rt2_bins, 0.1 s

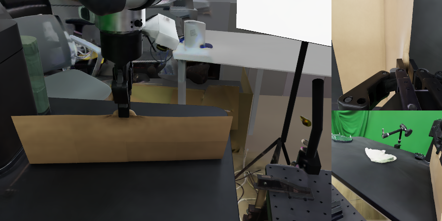R 467 -272 166, 3 -1 -100, -20 98 -1, 8. Camera 281 261 476, 16 -86 -49, -98 -19 0

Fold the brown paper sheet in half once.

0 130 118 126 128 128 128 254
